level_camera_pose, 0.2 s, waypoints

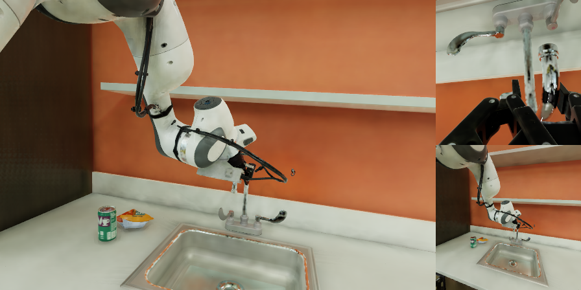R 92 250 826, 35 74 57, -87 4 49, 37. Camera 459, 1 16 99, 100 -6 0
R523563456535574557413504549037

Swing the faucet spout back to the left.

R528562453538573556409519537037
